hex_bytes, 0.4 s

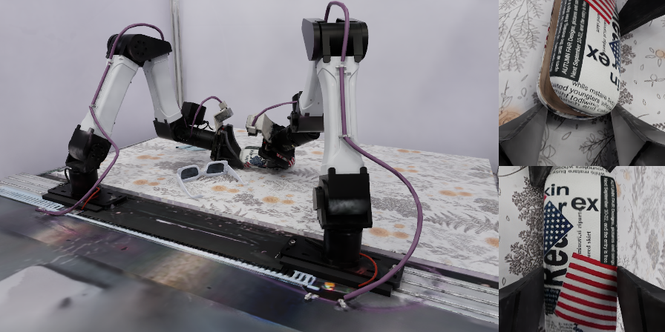R 61 338 1053, -62 48 62, 17 -69 71, 61. L -21 365 1089, 97 21 -16, -16 -1 -99, 56. Camera 383, 0 33 94, 100 0 0

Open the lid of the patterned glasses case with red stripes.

8277E57DB6F67F66C5C2C7F77F87F88037F88026ED
